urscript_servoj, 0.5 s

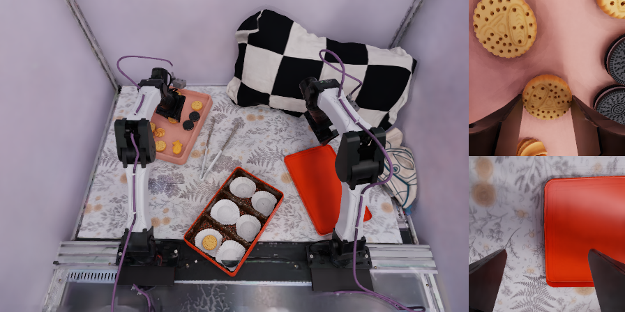R joints 11 120 106 -73 30 82, 413 -281 122, 14 -48 -87, -95 -30 1, 89. L joints 0 146 130 -52 10 19, 555 288 36, 38 -16 -91, -36 -93 1, 48. Camera -180 6 971, 50 2 -86, 1 -100 -2
servoj([0.1842, 2.0899, 1.8444, -1.2756, 0.5180, 1.4331]) # right
rq_move(0) # right
servoj([-0.0038, 2.5535, 2.2737, -0.8994, 0.1709, 0.3230]) # left
rq_move(118) # left

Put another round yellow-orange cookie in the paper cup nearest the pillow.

servoj([-0.0104, 2.5408, 2.5147, -1.1368, 0.1681, 0.3171]) # left
rq_move(152) # left
